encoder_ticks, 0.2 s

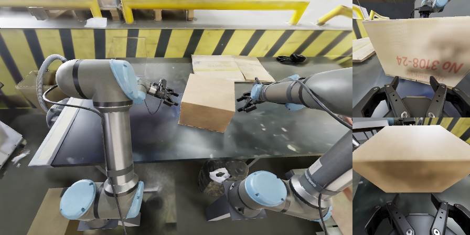R joints -107 -105 -116 -51 133 -91, 496 -425 122, 20 67 -71, 96 -28 0, 88. L joints -91 -128 -100 -47 28 96, 606 -54 76, -8 -89 -45, -100 8 0, 88. Camera -110 18 760, 63 -5 -77, -6 -100 2
836,856,729,1473,3565,1011,88,1008,592,916,1512,2367,3137,88

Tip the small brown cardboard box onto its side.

854,846,714,1513,3565,1035,88,1001,584,915,1527,2357,3125,88
